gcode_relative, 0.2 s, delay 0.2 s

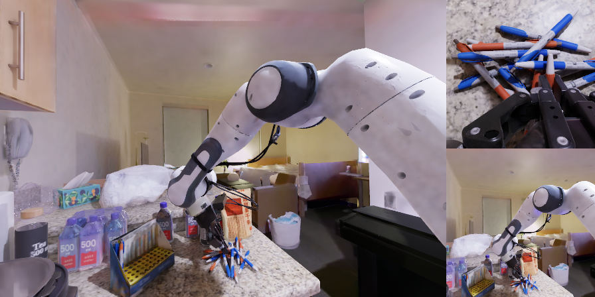R 557 -121 45, -42 -32 -85, -60 80 0, 10. Camera 113 326 417, 70 -71 1, -71 -70 -2

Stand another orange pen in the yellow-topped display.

G91 G1 X0.2 Y1.2 Z17.1 A0.4 B0.2 C-0.1 S0.2
